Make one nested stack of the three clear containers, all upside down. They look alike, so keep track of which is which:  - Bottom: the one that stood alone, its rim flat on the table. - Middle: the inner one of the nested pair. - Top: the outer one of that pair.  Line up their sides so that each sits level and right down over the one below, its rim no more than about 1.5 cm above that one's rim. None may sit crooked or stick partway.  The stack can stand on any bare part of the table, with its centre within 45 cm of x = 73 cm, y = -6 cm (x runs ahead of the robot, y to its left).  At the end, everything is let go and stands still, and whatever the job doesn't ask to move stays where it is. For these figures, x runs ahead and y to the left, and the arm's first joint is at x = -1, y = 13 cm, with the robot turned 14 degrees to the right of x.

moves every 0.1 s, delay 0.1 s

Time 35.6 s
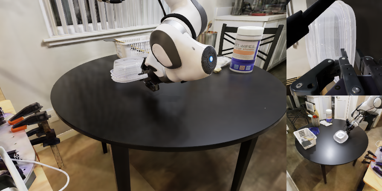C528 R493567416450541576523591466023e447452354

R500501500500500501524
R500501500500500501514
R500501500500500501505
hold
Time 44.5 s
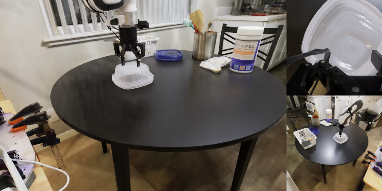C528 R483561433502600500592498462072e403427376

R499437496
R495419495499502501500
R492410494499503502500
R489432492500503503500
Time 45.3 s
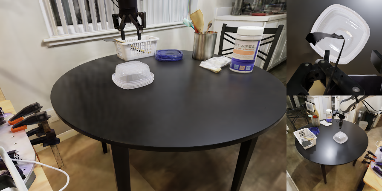C528 R485533435504600501592497462072e398418365

R492500491497502502500
R494499492498502501500
R496498495
R497497497
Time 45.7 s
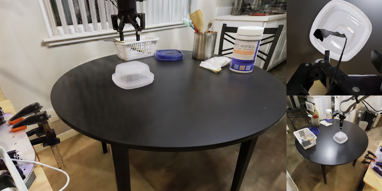C528 R483534433503600499592497460072e398418365

R497497498
R498497499
R498497499
R499498500
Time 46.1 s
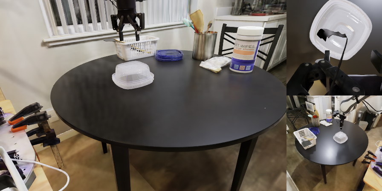C528 R483534433503600498591497460072e398418364

hold
hold
hold
hold
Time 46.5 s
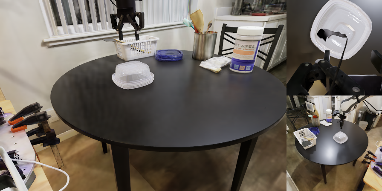C528 R482533432502600499591497460072e397417364

hold
hold
hold
hold
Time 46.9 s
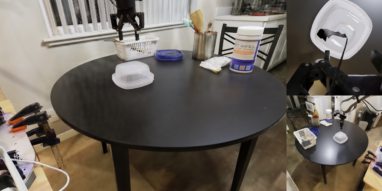C528 R482533432502600499591497460072e397417364

hold
hold
hold
hold
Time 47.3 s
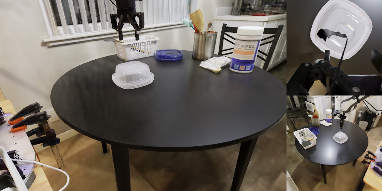C528 R482533432502600499591497460072e397417364

hold
hold
hold
hold
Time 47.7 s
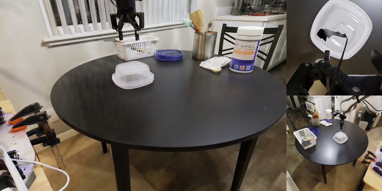C528 R482533432502600499591497460072e397417364

done
